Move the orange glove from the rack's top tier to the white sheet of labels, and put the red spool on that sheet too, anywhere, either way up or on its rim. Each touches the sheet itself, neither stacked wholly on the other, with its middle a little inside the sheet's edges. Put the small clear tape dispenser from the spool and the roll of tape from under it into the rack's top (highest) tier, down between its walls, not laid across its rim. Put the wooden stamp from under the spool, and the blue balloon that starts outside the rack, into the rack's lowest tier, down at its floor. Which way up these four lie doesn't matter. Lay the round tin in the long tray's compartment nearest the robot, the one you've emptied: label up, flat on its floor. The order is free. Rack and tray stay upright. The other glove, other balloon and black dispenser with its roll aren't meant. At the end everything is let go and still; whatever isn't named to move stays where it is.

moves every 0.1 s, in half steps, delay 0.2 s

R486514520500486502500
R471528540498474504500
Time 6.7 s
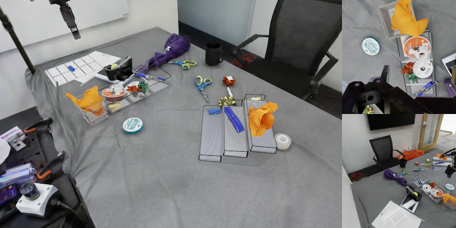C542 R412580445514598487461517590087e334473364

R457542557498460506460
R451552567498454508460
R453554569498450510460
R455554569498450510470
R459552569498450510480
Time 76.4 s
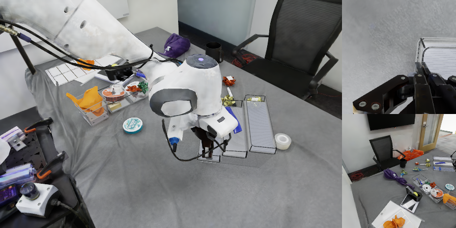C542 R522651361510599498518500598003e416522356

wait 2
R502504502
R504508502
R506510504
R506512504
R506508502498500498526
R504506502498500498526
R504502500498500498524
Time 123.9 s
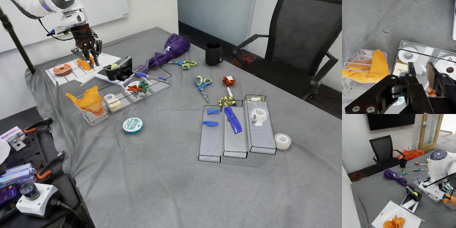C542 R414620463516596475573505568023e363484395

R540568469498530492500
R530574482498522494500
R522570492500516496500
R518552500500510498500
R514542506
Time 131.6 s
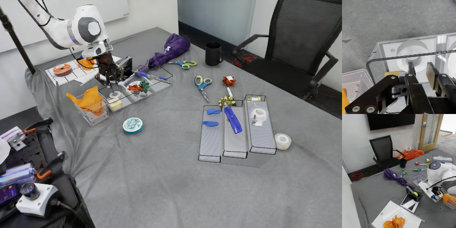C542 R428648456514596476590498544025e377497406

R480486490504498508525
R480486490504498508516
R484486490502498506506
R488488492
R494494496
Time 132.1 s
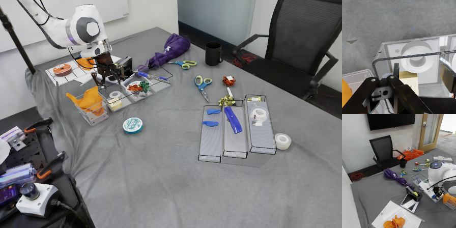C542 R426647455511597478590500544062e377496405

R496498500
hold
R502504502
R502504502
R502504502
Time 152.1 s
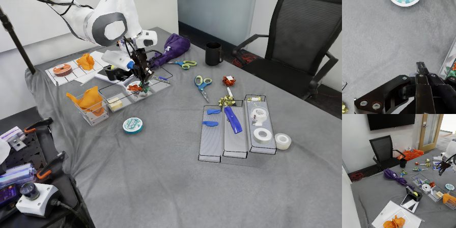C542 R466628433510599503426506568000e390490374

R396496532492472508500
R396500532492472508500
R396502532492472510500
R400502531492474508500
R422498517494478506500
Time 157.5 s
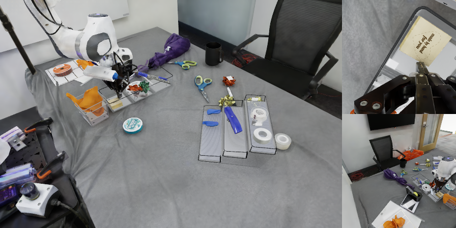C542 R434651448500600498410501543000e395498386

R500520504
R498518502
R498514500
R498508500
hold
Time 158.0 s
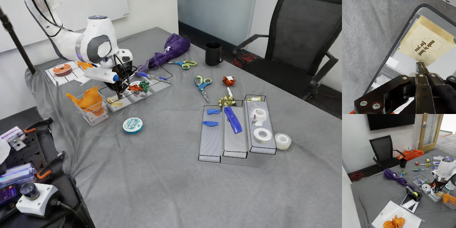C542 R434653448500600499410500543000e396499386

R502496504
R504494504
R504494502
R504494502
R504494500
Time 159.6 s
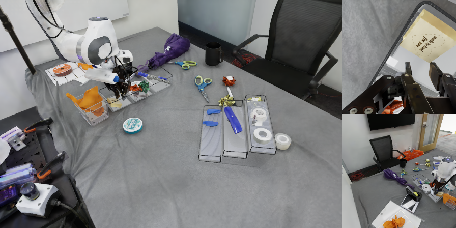C542 R434654449500600500410500543036e396500387

R496500496498500502511
R496500498
hold
hold
hold
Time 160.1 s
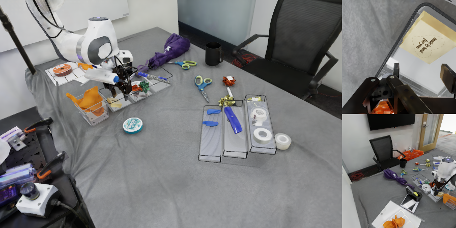C542 R434654449500600499410500543062e396500387

hold
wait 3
R502480500
R502460500
R494456492500500496500
R486460482498496494500
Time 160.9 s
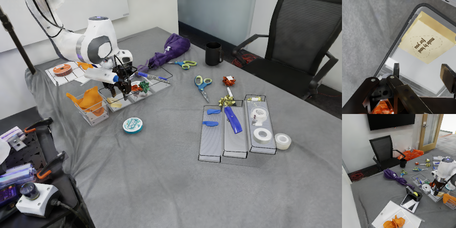C542 R434652449500600499410500544062e395499386

R476472476498496494500
R474480476498498494500
R478484480498498494500
R482490486498498492500
R484494488500498492500
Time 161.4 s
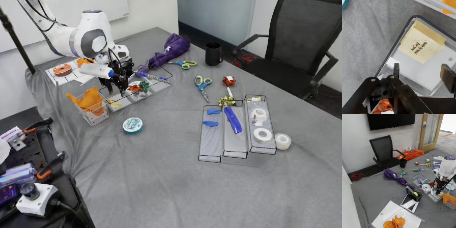C542 R431647446502600497410503543062e391494384

R486498488500498490500
R490498490500498492500
R496500494502500492500
R500498498502500494500
R504500502504498494500
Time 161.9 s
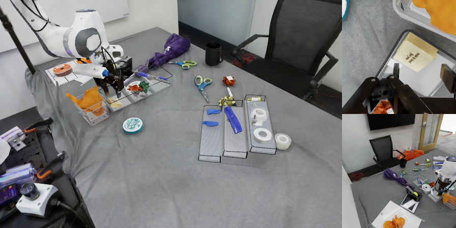C542 R428646443504600495410505543062e388492385

R504500504504498494500
R504500504504498494500
R504500504504498496500
hold
hold
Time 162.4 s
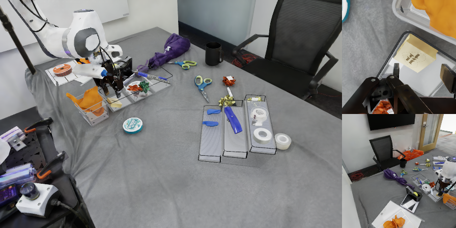C542 R428646443505600496410507543062e387491385

hold
hold
hold
hold
R502482502500502500500
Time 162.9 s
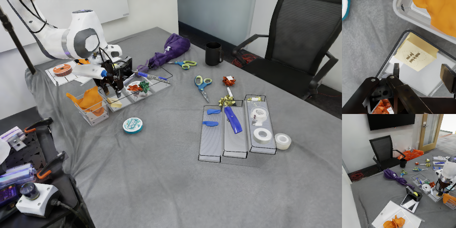C542 R429645444506600497410507543062e386491385

R506464504498504500500
R506464502498520500500
R502470498496534502500
R496482494494544504500
R492492494494550504500
R492498496494554504500
R496500496492556504500
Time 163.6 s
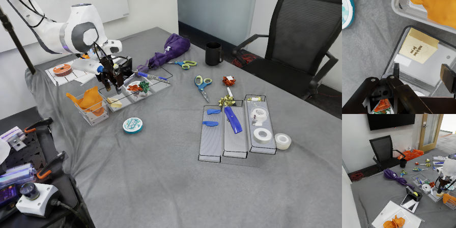C542 R431641444508600496417509556062e384489384

R500500496492558504500
R502500498492558504500
R504500500492558504500
R502500500492558506500
R502500502494558506500
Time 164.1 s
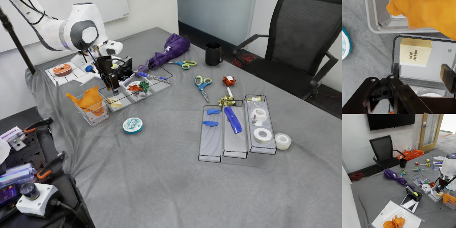C542 R430641442505599491444510582062e382488386

R502502502494558506500
R502502502494556506500
R500504502492556506500
R500506502492556506500
R498506504492558506500
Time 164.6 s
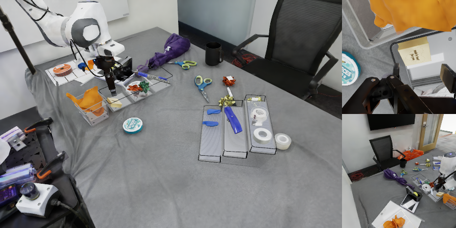C542 R431640442502599488477512596062e382488387

R498508504494558506500
R498508504494558508500
R498510504494558508500
R498510504494556508500
R496512506494556508500
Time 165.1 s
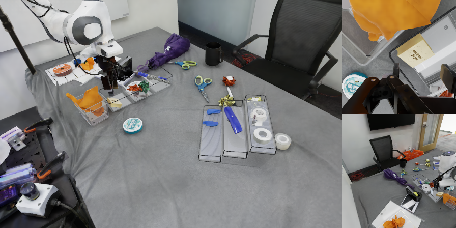C542 R431639441498599486512514598062e381489389

R496514508494556508500
R494514508494558510500
R496516508494558510500
R496516508494558510500
R496516508494556510500
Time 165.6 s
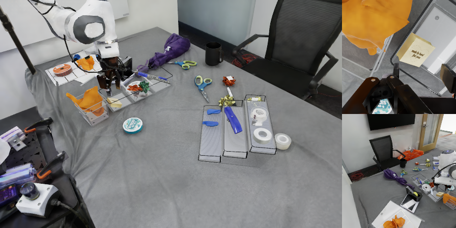C542 R432639440493599486546516587062e381489389

R496516508494556510500
R494514508494556510500
R494520508496552510500
R492526508496546510500
R490530508498530510500
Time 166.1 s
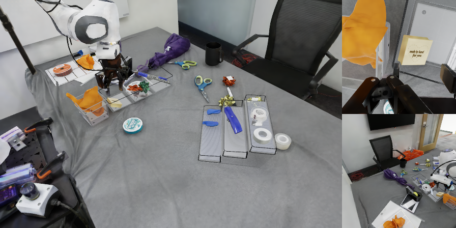C542 R432639439488598487573517566062e381490390

R490534510498518510500
R490536512500510508500
R492534514500506508500
R494530516500504508500
R496524516502502508500
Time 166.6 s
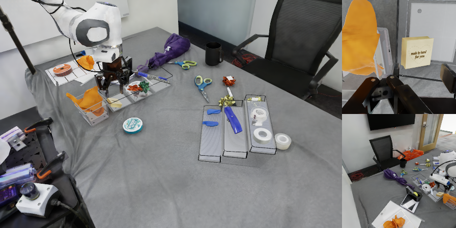C542 R431642438486598487580519556062e382490391

R498520516502502506500
R498518516502502506500
R498518516502502506500
R498516514502502506500
R498512510
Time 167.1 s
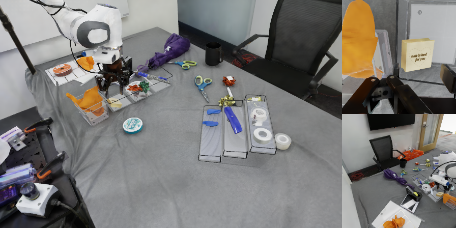C542 R431643439485598487581520556062e383492392

R498506504
hold
R498496498
R498494498
R498494496
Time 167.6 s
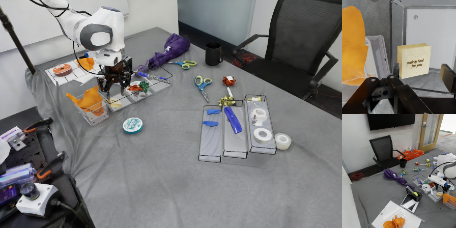C542 R431645441483598488581521555062e385493393

R496494496
R496496496
R498496498
R498496498
R498496498
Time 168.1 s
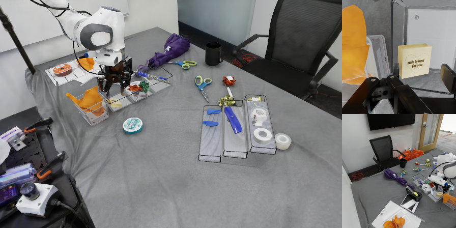C542 R431645441482598488580521556062e385494393

R500496498
R498504498
R498512498
R498520498
R498528498
R498536500502492498500
R500540502504486496500
R504538510508472490500
R506536514510460486500
R506534514510452484500
R502530514512448484500
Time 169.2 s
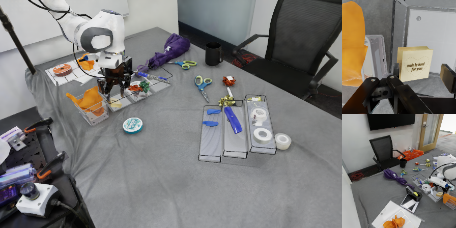C542 R431649441485598489575519564062e386495394

R500528514512446486500
R500528514512444488500
R500524510508458492500
R500524510508462494500
R500524510508462494500
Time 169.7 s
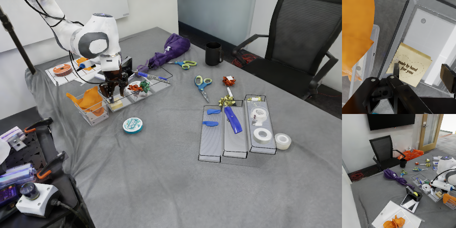C542 R432651444493599492554511583062e387496395

R500522508506472494500
R498520504506482496500
R498516502504490496500
R498516502504494496500
R498516502504494496500
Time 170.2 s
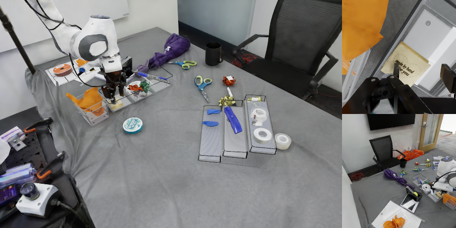C542 R432653445496600493540508591062e388496395

R498516502504496496500
R498516502
R498514502
R498514502
R498514502
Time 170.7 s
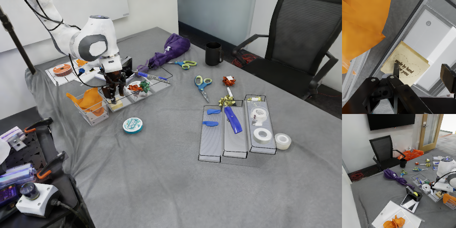C542 R432653445497600494539507592062e388496394

R498516502
R498516502
R498516502
R500496502
R500476504
R502466504504490498500
R504458504502482498500
R502464502502468500500
R498476498500456500500
R498486496500448500500
R498492494500446500500
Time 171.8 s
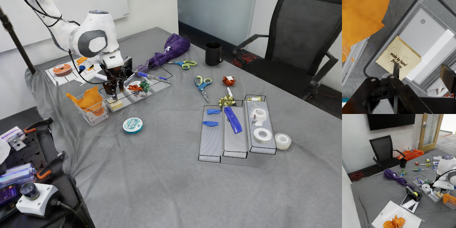C542 R433648447498600496529504596062e387495393

R498496494500444500460
R500496496500444500460
R500498498500444500460
R500498500500444500460
R500500502500444500462
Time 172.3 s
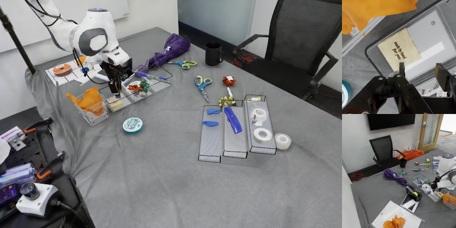C542 R434647448499600497495503600043e388494390

R502502502500444500472
R502502502500444500482
R504504502500444500492
R504506504500442500500
R504506506500442500500
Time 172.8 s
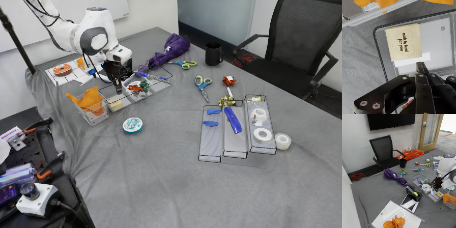C542 R435646448500600498458502591000e389494388

R506506508500444502500
R506506510500444502500
R510506510500444500500
R512508510500444500500
R512510510502446500500
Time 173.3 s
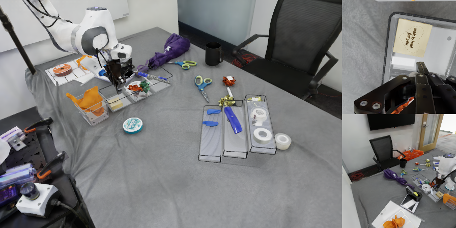C542 R435646449500600499431501572000e391494386

R512510512502446502500
R510520510500460500500
R510528510500474500500
R506532510500484500500
R506532510500492500500
